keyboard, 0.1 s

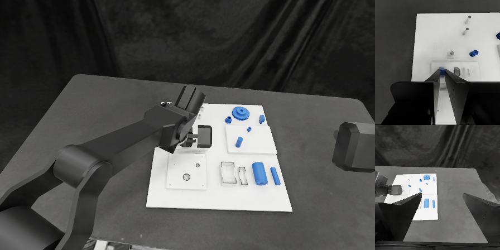R 301 261 187, 5 64 77, 100 0 -7, 86. L -17 503 349, 1 86 51, 100 1 -3, 6. Camera 547, 2 78 62, 100 -2 0

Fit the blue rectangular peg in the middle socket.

L> f1 x6
